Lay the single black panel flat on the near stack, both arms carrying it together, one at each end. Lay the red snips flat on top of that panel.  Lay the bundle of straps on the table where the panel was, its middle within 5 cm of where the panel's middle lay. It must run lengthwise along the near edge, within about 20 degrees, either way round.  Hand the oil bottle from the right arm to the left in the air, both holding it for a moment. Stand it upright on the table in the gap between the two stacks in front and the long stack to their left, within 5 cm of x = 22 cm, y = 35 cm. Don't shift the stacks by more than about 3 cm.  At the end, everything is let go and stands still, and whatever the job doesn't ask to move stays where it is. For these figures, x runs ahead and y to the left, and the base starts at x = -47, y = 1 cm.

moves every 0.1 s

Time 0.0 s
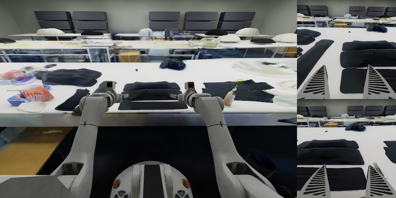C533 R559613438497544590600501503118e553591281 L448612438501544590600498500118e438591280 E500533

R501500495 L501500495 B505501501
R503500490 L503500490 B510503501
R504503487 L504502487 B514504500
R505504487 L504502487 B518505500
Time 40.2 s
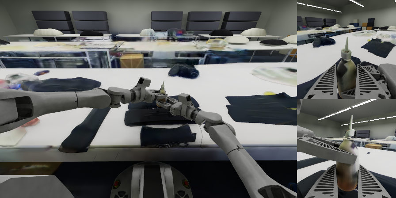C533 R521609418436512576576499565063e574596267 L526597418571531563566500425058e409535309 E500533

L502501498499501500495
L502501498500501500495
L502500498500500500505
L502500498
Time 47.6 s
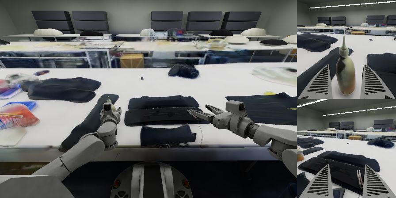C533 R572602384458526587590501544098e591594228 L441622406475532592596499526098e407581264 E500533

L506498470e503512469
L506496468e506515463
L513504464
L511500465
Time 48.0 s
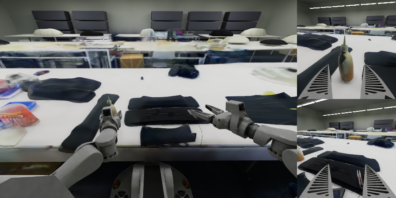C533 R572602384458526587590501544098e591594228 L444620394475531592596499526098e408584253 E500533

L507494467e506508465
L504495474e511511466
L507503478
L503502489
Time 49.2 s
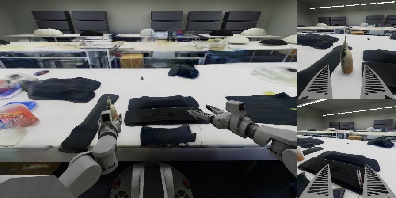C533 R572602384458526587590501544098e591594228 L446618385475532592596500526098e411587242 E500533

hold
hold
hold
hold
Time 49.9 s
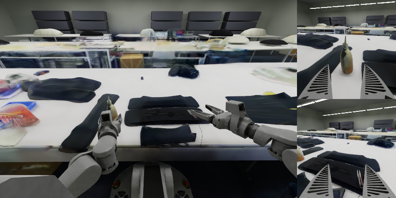C533 R572602384458526587590501544098e591594228 L446618385475532592597500526098e411587242 E500533

done
